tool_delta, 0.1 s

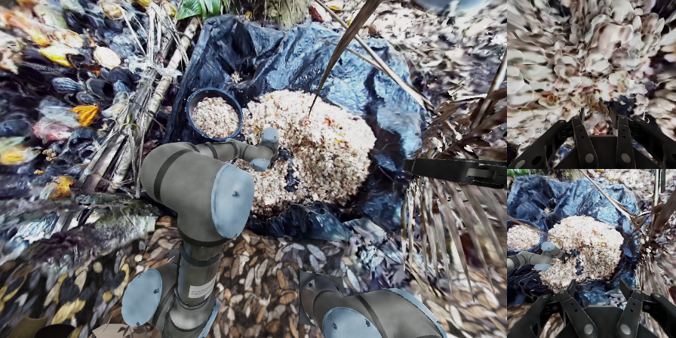R 316 269 102, 5 87 49, 99 3 -15, 88. L 57 837 368, 7 100 -1, 21 -1 98, 55. Camera 803, -6 93 37, 100 7 0

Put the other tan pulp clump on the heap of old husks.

R500500500500500500501 L498501503501500500501
